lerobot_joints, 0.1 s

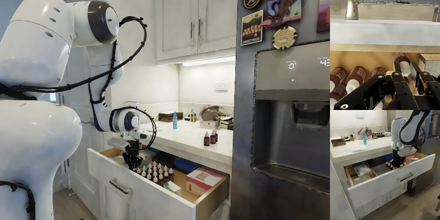R joints 12 25 -3 -130 2 154 28, 525 79 -128, -1 0 -100, 36 93 -1, 19. Camera -183 -369 278, 93 36 -12, 36 -93 0
{"j1.pos": 12.0, "j2.pos": 25.1, "j3.pos": -3.3, "j4.pos": -129.9, "j5.pos": 1.5, "j6.pos": 154.5, "j7.pos": 27.6, "grip.pos": 22}

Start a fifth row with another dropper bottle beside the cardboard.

{"j1.pos": 12.1, "j2.pos": 26.0, "j3.pos": -3.3, "j4.pos": -129.3, "j5.pos": 2.3, "j6.pos": 155.0, "j7.pos": 28.6, "grip.pos": 0}
